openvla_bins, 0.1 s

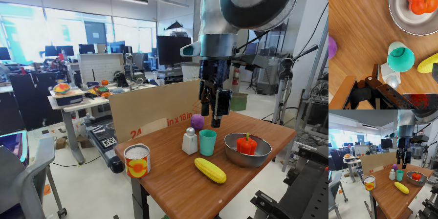R 128 30 452, 1 94 34, 10 34 -94, 78. Camera 293, -1 -94 -34

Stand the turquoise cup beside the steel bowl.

128 135 131 128 128 128 228
